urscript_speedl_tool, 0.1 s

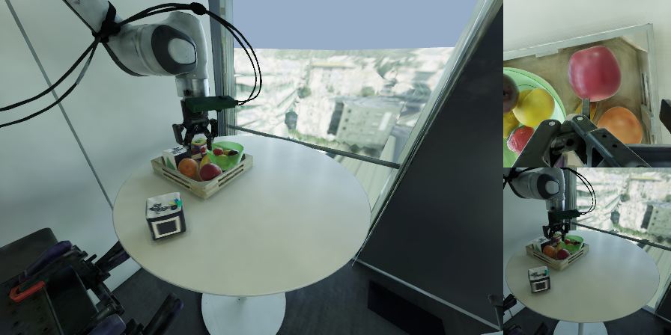R -165 243 525, 0 100 -3, -71 -2 -70, 70. Camera 377, 2 50 87, 100 -3 0

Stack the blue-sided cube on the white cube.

speedl(in_tool([0.043, 0.054, 0.004, 0.02, 0.02, 0.14]), a=5)
rq_move(46)
